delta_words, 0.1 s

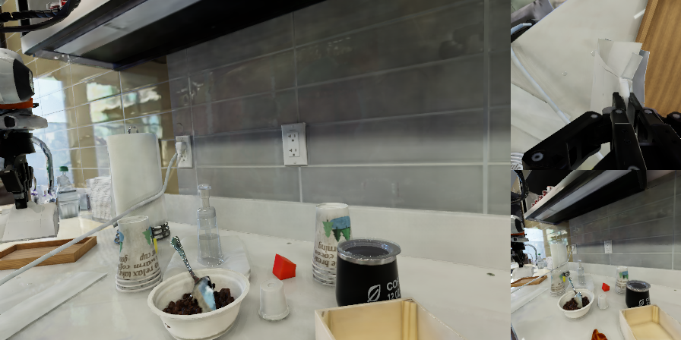R -564 105 706, 1 100 0, -35 0 94, 9. Camera 276, -1 9 100, 100 7 0

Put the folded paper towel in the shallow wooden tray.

R left 21 down 22 away 38 tipnear 1 cw 9 close 9
